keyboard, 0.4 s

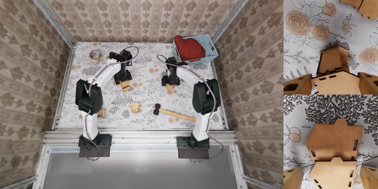R 209 837 371, 1 100 3, 100 -1 5, 66. L -116 774 363, -1 100 -2, 93 2 38, 54. Camera 850, 1 94 33, 100 -1 0

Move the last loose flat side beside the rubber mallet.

R> d1 f3 s2 x1 L> f2 s2 x10
